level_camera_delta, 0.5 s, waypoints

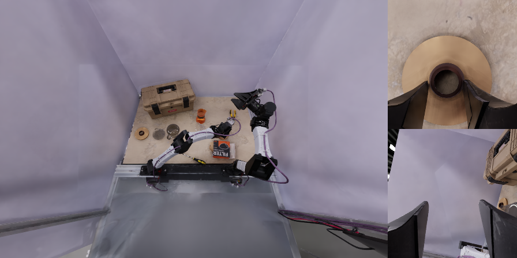R 252 535 514, -66 -16 74, 6 96 26, 65. L 262 928 478, 47 69 55, 76 0 -65, 43. Camera 961, 1 88 48, 100 -1 0

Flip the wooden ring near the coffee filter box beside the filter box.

R500500500500500500473 L501499500500500499526
